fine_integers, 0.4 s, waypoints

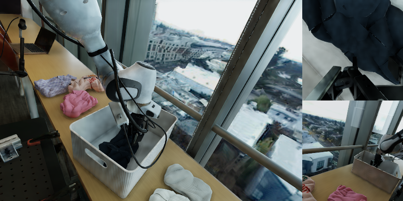R 615 -30 64, 2 0 -100, 17 98 1, 53. Camera 304 -414 552, 61 63 -49, 78 -58 22
61490,-3008,6381,2743,31131,81,5315

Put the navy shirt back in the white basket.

61490,-3008,17381,2795,31296,17,7709
